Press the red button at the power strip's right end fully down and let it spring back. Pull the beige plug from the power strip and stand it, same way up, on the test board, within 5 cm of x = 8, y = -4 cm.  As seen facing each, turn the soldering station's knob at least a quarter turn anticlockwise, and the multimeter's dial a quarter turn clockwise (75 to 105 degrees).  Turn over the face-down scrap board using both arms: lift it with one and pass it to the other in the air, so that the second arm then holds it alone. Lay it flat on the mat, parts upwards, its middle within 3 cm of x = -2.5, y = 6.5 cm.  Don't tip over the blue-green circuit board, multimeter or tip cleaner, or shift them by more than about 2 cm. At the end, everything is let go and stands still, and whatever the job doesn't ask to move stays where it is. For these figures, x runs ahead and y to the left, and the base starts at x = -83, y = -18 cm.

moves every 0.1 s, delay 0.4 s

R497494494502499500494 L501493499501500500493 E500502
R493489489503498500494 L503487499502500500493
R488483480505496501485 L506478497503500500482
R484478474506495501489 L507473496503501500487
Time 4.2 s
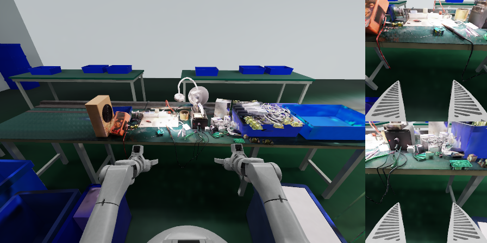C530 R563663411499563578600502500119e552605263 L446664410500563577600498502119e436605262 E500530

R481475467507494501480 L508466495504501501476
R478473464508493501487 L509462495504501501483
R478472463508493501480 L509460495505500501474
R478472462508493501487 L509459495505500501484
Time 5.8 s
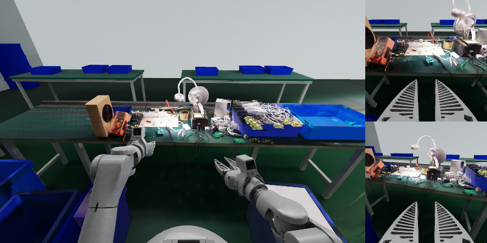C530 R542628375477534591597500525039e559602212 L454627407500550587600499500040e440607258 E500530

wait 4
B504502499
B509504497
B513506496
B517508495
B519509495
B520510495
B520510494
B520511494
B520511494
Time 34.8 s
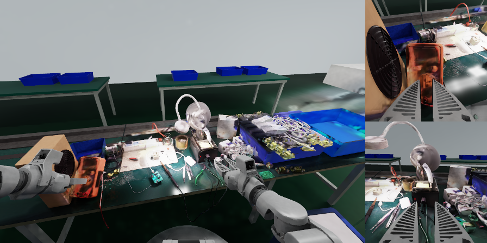C531 R544627376475534591597500526039e564601213 L396633351503579561600499496026e386556220 E500530

L498503501
L498503501
L499503502
L499503502
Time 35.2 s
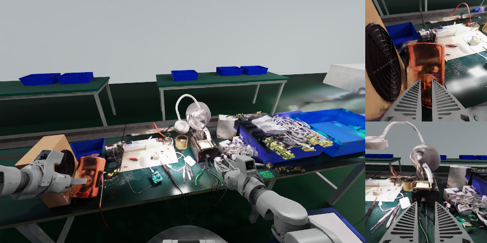C531 R544627376475534591597500526039e564601213 L396634352504579562600499495022e384553220 E500530

L499502503e497493504
L499501504e497492505
L499503502
L500500500
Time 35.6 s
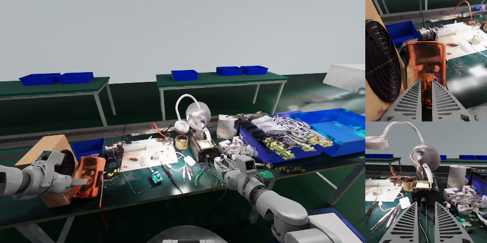C531 R544627376475534591597500526039e564601213 L396635353504579561600499496022e383551221 E500530

L500500500
hold
hold
L500500499
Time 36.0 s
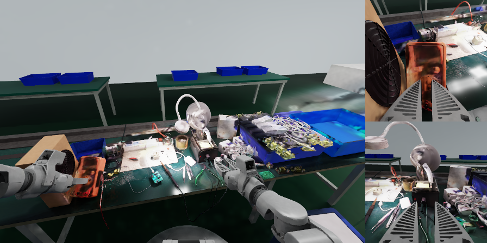C531 R544627376475534591597500526039e564601213 L396635354504579562600499495022e383549222 E500530

L500499498
L500499498500500500495
L500499499500500500495
L500499499500500500492
L500499499500500500493
L500499499500500500494
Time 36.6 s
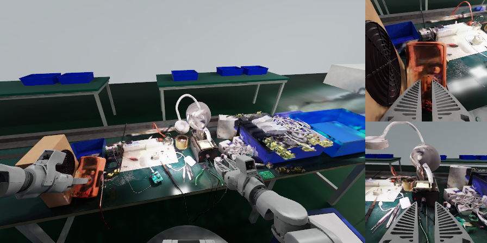C531 R544627376475534591597500526039e564601213 L396635354503579562600499496021e383549222 E500530

L500500499500500500495
L500500500500500500495
L500500500500500500495
L500500500500500500495
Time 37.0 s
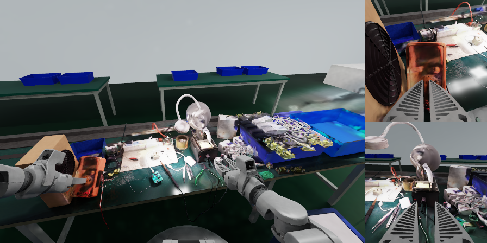C531 R544627376475534591597500526039e564601213 L396635354503578562600499496009e383549222 E500530

L500500500500500500495
L500500500500500500506
hold
hold
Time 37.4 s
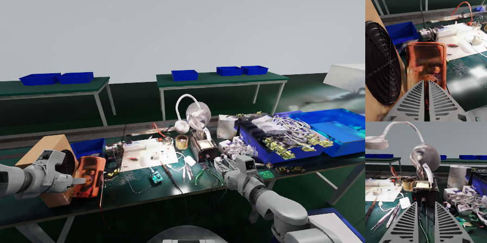C531 R544627376475534591597500526039e564601213 L396635354503578562600499496007e383549222 E500530

hold
L500500500500506504500
L500500500500512509500
L501500500501519515500
L501501500501524519500
L504501499501528521500
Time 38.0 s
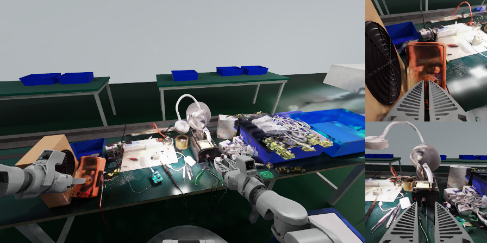C531 R544627376475534591597500526039e564601213 L396635354503579562600500494007e383548222 E500530

L506502498501530521500
L507503498500530522500
L508504497500530522500
L507503498500530522500
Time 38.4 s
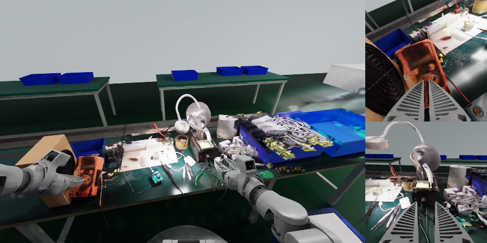C531 R544627376475534591597500526039e564601213 L394635354502578562592523468007e381540224 E500530

L507504497500530522500
L505505497500529521500e500493502
L505504497500529520500e500496500
L503503498500524517500
